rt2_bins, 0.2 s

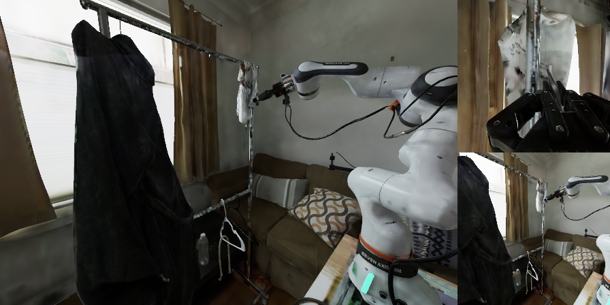R 624 -66 993, 79 48 -37, -52 85 -1, 17. Camera -32 646 862, 78 -60 -19, -61 -79 0

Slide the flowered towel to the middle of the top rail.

0 128 128 128 128 128 128 255
